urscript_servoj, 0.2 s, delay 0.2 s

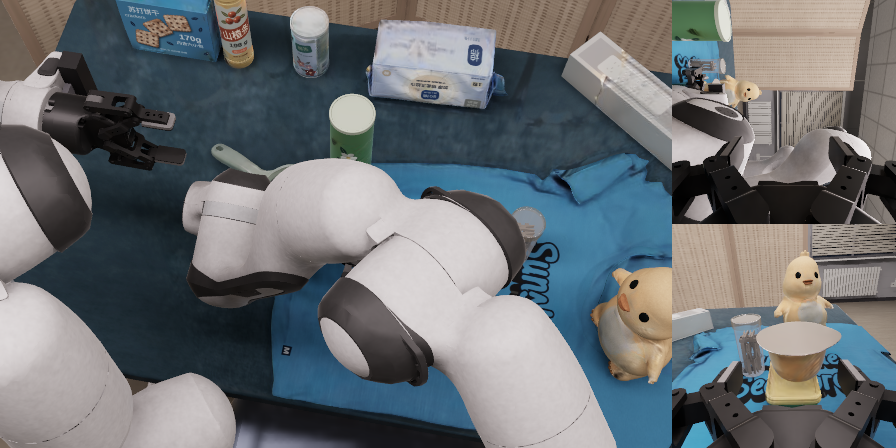R joints 47 49 7 -94 -45 68 116, 399 -22 119, 3 -99 -16, -100 -2 -3, 84. L joints 42 12 0 -126 -57 64 11, 399 300 338, 0 -100 0, 0 0 100, 76. Camera -115 0 1237, 43 8 -90, 17 -98 0
servoj([0.8155, 0.8509, 0.1196, -1.6490, -0.7793, 1.1907, 2.0163]) # right
rq_move(2) # right
servoj([0.7258, 0.2177, -0.0055, -2.1980, -0.9890, 1.1212, 0.1920]) # left
rq_move(28) # left

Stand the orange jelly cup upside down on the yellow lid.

servoj([0.8196, 0.8765, 0.1271, -1.5942, -0.7473, 1.1644, 1.9935]) # right
rq_move(0) # right
